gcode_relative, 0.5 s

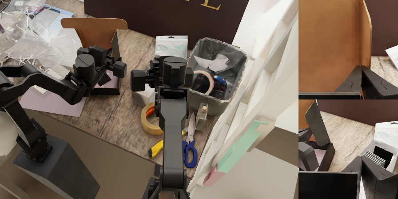R 337 -69 219, 72 53 -45, 53 -84 -14, 0. L 412 143 135, 99 1 -15, 1 -100 -6, 0. Camera -137 -240 882, 47 19 -86, 38 -92 0

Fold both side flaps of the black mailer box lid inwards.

T2 G91 G1 X1.1 Y-5.7 Z-0.4 A0.1 B-0.4 C-0.8 S0.0
